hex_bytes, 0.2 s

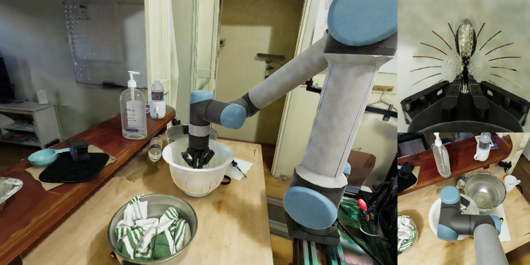R 13 436 689, -1 100 0, 96 1 30, 8. Camera 517, 2 38 93, 100 -4 0

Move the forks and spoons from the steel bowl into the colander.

7FE8047FB80A8137FF8CD
